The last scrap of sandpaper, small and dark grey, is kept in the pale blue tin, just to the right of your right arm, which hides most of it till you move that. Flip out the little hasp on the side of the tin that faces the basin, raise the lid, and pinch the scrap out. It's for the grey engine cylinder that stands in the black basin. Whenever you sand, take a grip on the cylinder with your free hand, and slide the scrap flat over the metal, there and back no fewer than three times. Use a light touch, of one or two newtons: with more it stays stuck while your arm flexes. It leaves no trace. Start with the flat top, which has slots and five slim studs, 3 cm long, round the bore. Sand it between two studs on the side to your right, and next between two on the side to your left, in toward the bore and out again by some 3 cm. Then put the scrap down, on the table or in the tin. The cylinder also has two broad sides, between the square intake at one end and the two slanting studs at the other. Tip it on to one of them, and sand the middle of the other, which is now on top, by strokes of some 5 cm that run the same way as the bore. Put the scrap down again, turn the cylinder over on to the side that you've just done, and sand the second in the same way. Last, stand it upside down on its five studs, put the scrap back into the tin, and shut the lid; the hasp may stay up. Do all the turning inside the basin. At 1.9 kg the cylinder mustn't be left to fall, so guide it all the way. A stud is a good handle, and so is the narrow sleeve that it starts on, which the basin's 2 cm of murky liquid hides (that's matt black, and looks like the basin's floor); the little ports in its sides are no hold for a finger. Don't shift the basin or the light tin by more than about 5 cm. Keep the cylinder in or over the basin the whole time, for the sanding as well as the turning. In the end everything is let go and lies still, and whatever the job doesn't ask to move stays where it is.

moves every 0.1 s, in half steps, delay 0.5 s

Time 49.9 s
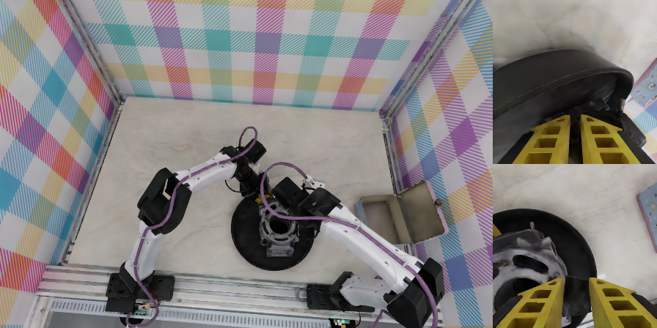C561 R548711321521590537594492467021 L524736343555577468584449520008

R505488495514502497500
R506488497514502497500
R506488497514500497500
R508488500514502497500
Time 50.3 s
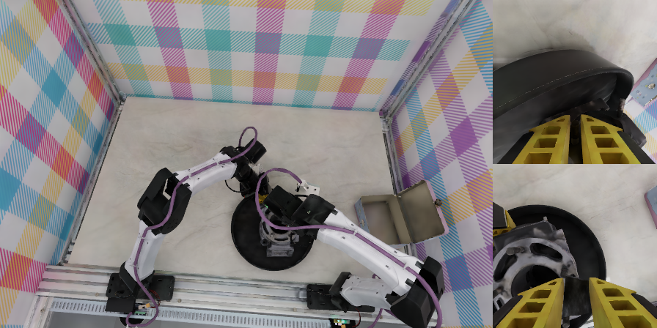C561 R543710319518589542595495469021 L524736343555577468584449520007

R511486504512504500500
R514482508512504500500
R514482509512504500500
R516482509512504500500
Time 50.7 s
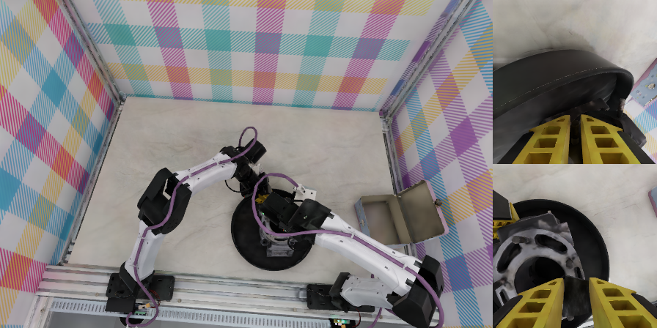C561 R541711317517589543596495471021 L524736343555577468584449520007

R516482509512504500500
R514484508510504500500
R509490506508504498500
R507496503
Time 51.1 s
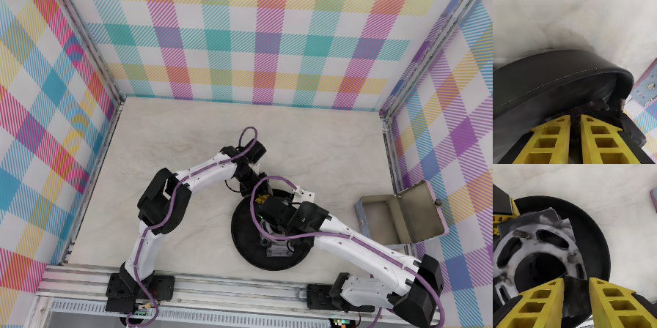C561 R541711316517589543596495472021 L524736343555577468584449520007

R504500501
hold
hold
hold
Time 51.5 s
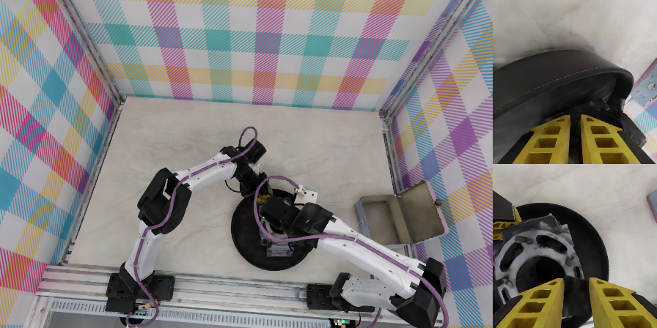C561 R542709317517587547596497471021 L524736343555577468584449520007

R494510501496500503500
R489518506
R491532506
R493542505494500503500
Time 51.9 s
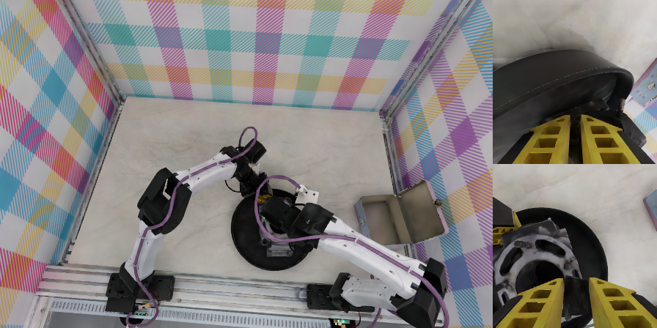C561 R543709317518586548595497470021 L524736343555577468584449520007

R496546503494500501500
R496542503494500501500
R492534502494498501500
R493528503494498503500
R492522502494498501500
R494522501492498502500
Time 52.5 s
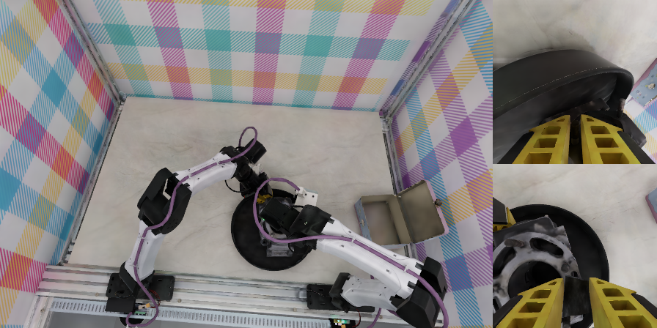C561 R543713317520586547595495469021 L524736343555577468584449520007

R478518502492498502500
R464518505490498502500
R453514507490498502500
R445504511493498505500
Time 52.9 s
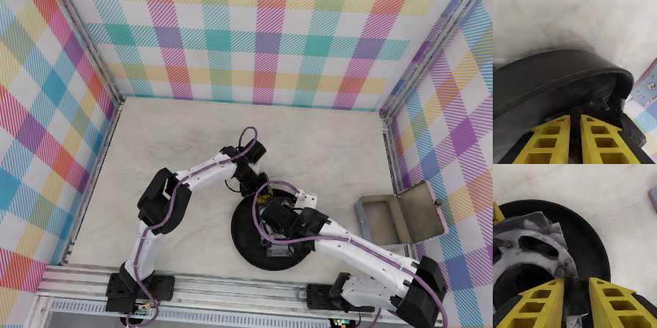C561 R544717317520586547595495469021 L524736343555577468584449520007

R454502507496498509500
R464502505498498513500
R480504500499498516500
R493504495499496516500
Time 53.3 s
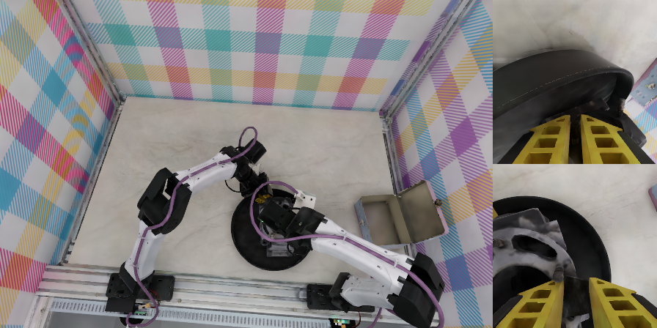C561 R544720317523586545594491468021 L524736343555577468584449520007

R503504493499496515500
R510504490496496513500
R497504494493496507500
R480504500493496505500
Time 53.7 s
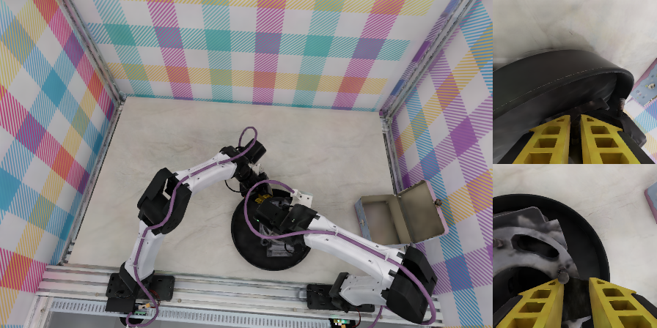C561 R543720318526586544594487468021 L524736343555577468584449520007

R462504503493496505500
R451502508493496505500
R445500511493496507500
R439500512496496509500
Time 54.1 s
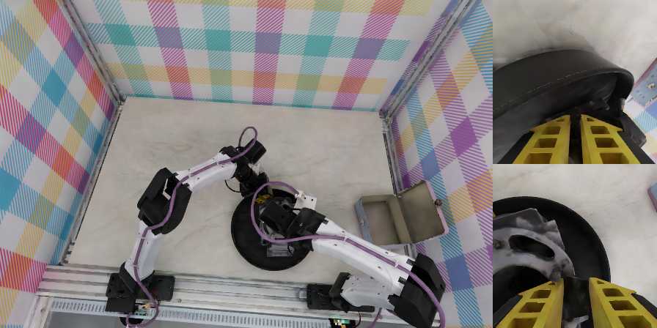C561 R545720317522586546594493468021 L524736343555577468584449520007

R439500512497496515500
R441500510497496517500
R451502508500498520500
R460504504500498518500
